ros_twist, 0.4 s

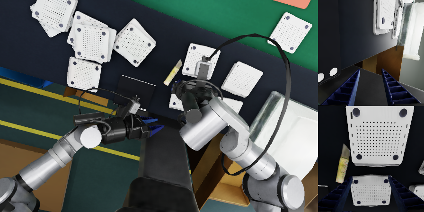R 300 5 32, 0 0 -100, 14 -99 0, 77. L 99 53 9, 18 -85 -50, 10 -49 87, 48. Camera 543 210 751, -45 -16 -88, 33 -95 1

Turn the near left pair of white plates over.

right_twist: {linear: {x: 0.003, y: -0.002, z: -0.033}, angular: {x: 0.00, y: 0.00, z: 0.01}}
right_gripper: {position: 0.062}
left_twist: {linear: {x: 0.000, y: 0.000, z: 0.000}, angular: {x: 0.00, y: 0.00, z: 0.00}}
left_gripper: {position: 0.048}
